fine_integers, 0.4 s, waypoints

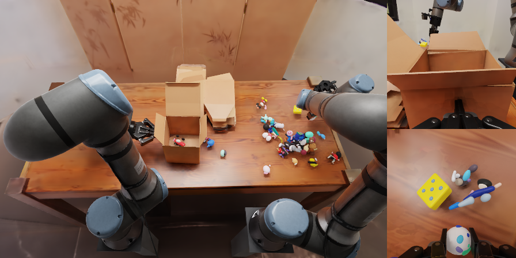R 497 -555 55, 23 11 -97, 41 -91 -1, 32. L 353 143 116, -2 -96 -27, -100 1 4, 0. Camera -159 7 983, 53 0 -85, 1 -100 0
49744,-55489,5536,-29887,-6460,-3809,3222,35288,14306,11646,14152,-13865,10309,0

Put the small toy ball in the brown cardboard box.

50016,-55151,14455,-29918,-6430,-3827,47,35276,14297,11633,14153,-13863,10310,17
